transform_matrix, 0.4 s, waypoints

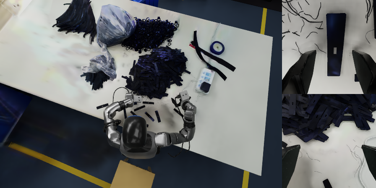R 290 -281 156, 71 30 -64, 35 -93 -5, 82. L 289 63 15, -1 0 -100, -100 -8 1, 49. Camera -14 -26 1133, 32 0 -95, -2 -100 -1
right matrix: 0.614 0.354 0.706 0.290 0.195 -0.934 0.299 -0.281 0.765 -0.046 -0.642 0.156; gripper: 0.082
left matrix: 0.077 -0.997 -0.007 0.289 -0.997 -0.077 0.003 0.063 -0.004 0.007 -1.000 0.015; gripper: 0.049

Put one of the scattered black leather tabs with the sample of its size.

left matrix: 0.075 -0.997 -0.011 0.289 -0.997 -0.075 0.002 0.063 -0.003 0.011 -1.000 0.004; gripper: 0.047
